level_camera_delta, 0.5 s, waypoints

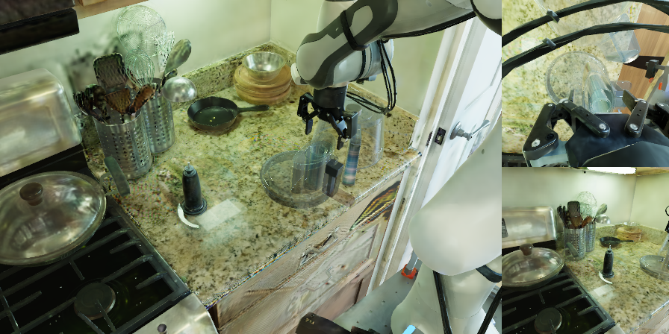R 175 652 834, 1 100 -2, 75 -2 -66, 88. Camera 797, 0 66 75, 100 0 0

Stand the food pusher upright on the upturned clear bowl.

R500516497502501501501
